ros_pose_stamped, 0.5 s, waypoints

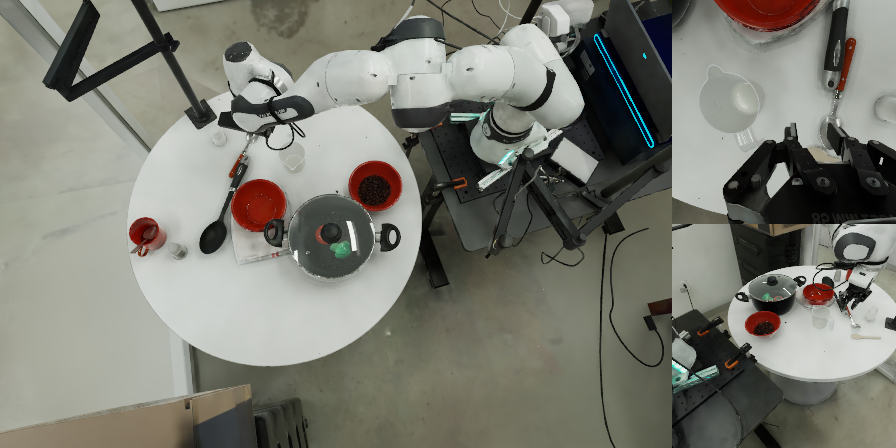R 643 -251 106, 4 13 -99, 83 -56 -5, 42. Camera 626 450 1430, -8 -26 -96, -95 31 0
pose: {position: {x: 0.6430, y: -0.2514, z: 0.1065}, orientation: {x: -0.882, y: -0.467, z: -0.047, w: 0.051}}
gripper: {position: 0.0424}

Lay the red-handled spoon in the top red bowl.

pose: {position: {x: 0.6979, y: -0.2619, z: 0.0525}, orientation: {x: -0.914, y: -0.406, z: 0.003, w: 0.002}}
gripper: {position: 0.0385}
